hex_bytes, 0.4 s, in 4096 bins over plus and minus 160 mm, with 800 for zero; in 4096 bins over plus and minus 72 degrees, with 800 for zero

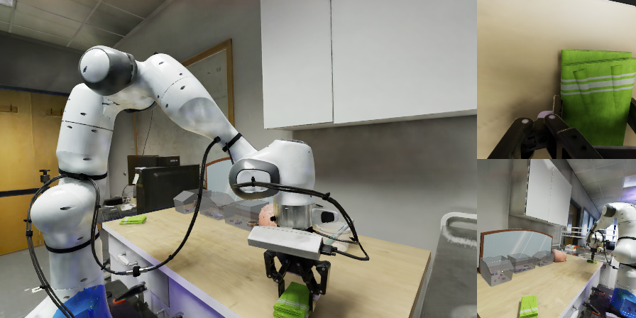R 118 329 490, 1 100 0, -83 1 56, 64. Camera 352, 0 4 100, 100 3 0

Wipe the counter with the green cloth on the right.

83B6927C682280483F62F
